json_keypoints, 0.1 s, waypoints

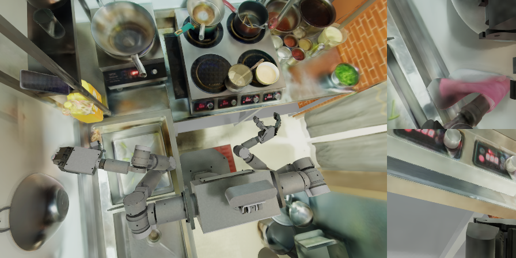R 373 -416 292, 93 4 -36, 7 95 30, 124, tips -60 -29 152, -103 -169 146, -78 -190 142, -6 -90 64. L 279 623 545, -1 17 -99, -7 98 17, 90, tips -59 64 141, -78 164 130, -57 191 129, -11 105 33. Camera 169 217 1399, 19 -13 -97, -18 -98 10
{"right": {"points": [260.9, -421.1, 334.7, 367.4, -484.9, 270.2, 378.1, -347.8, 313.1], "thumb": [-60.4, -28.5, 151.9], "index": [-102.7, -169.5, 146.1], "middle": [-78.5, -190.0, 142.1], "ring": [-5.5, -89.8, 63.7]}, "left": {"points": [280.5, 603.0, 663.3, 275.1, 677.8, 554.6, 283.0, 569.2, 535.6], "thumb": [-58.9, 63.8, 140.7], "index": [-78.3, 164.0, 130.4], "middle": [-57.0, 191.1, 128.9], "ring": [-10.9, 104.6, 32.5]}}

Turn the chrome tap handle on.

{"right": {"points": [260.8, -420.9, 334.6, 367.3, -484.7, 270.1, 378.2, -347.8, 313.3], "index": [-102.8, -169.5, 146.1], "middle": [-78.5, -190.1, 142.1]}, "left": {"points": [291.2, 594.4, 648.2, 284.9, 671.0, 540.1, 292.7, 559.8, 520.1], "index": [-77.9, 163.1, 130.3], "middle": [-56.4, 189.9, 129.0], "ring": [-11.0, 104.7, 32.3]}}
